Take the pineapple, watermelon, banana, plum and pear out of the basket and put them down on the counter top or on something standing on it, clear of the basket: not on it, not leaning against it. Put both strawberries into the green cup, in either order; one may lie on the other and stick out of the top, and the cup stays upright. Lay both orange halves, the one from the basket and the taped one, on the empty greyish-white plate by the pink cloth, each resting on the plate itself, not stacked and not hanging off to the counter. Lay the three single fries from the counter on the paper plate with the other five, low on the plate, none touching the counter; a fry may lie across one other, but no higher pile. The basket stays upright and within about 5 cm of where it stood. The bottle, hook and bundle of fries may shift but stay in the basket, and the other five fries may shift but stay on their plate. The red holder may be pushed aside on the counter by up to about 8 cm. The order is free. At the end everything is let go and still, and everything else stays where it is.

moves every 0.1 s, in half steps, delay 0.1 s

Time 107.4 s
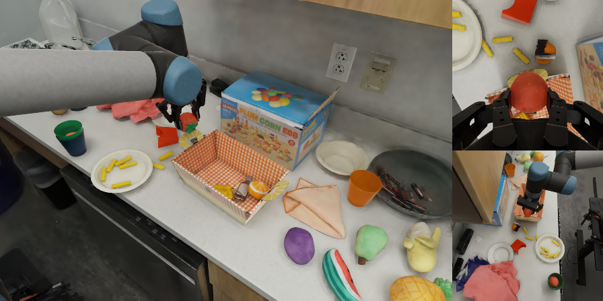C542 R466619416507599509581489558042

R230522598493508512490
R280520573494508510490
R245522567492508508490
R222522552492510508490
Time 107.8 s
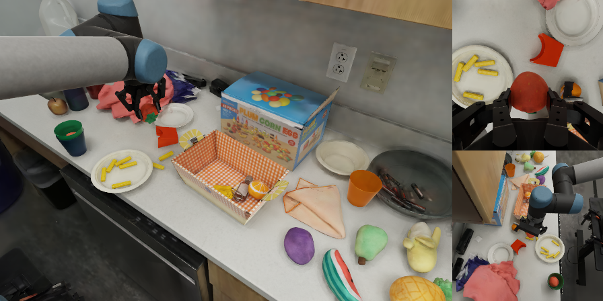C542 R438620427504600507583493555042

R276520537493508506490
R256520524491508507490
R256520510491508505490
R255520499491508505490
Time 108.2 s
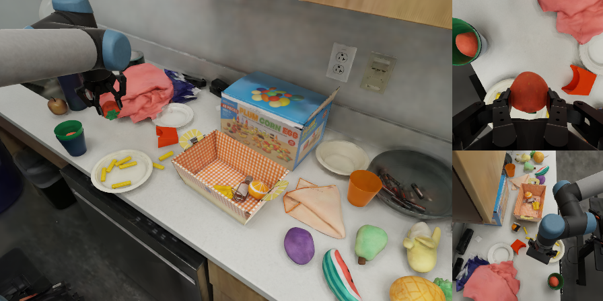C542 R408622432501600504585497552042

R276520492490508503490
R325518488492506502490
R383514489494504502490
R431512492
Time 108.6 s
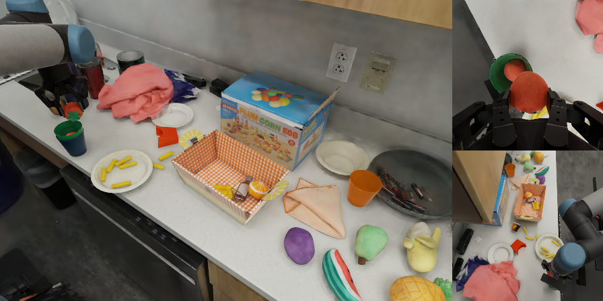C542 R383623431500600501587499550042

R465510495
R485510498
R493510498
R498508499
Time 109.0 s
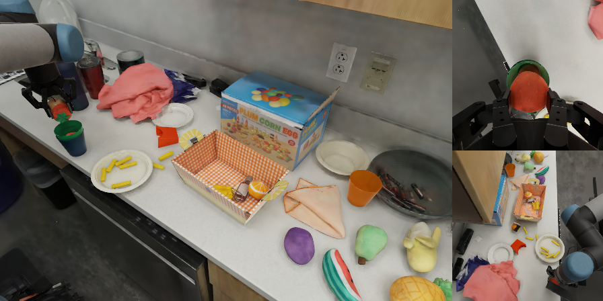C542 R379624430500600501587500549042

R500506500
R500504500
hold
hold
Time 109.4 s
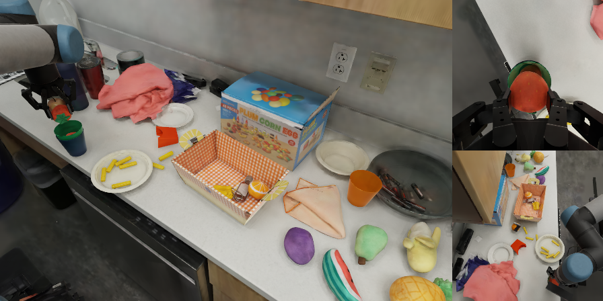C542 R378624430500600500587500549042

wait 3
R502508499
R502516499
R502524499
R502530501
R502534501
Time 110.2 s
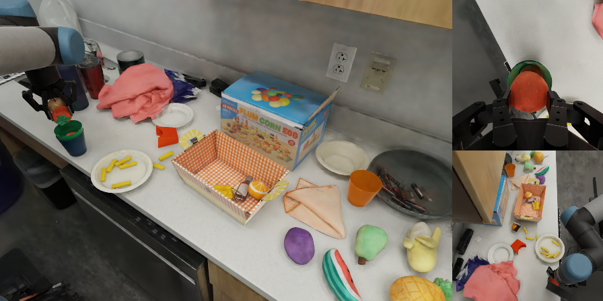C542 R378626430500600500587500549042

R501536502
R501536502
R501536502
R501532502
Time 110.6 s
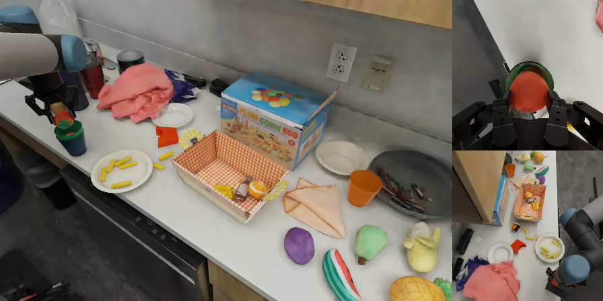C542 R378630430500600500587500549042

R501528502
R501522502
R501518502
R501512502500500500528
